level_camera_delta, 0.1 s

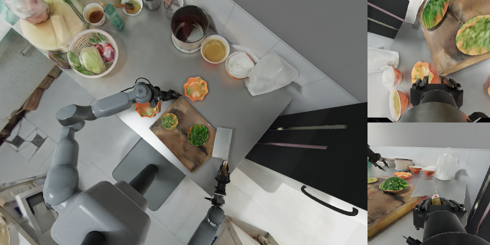R 259 1155 -195, 22 27 94, 97 -14 -19, 26. L -33 1148 224, 66 75 8, -70 65 -28, 37. Camera 1230, 0 100 5, 100 0 0

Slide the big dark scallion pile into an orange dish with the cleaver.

R500500500500500500474 L501499488495497499501
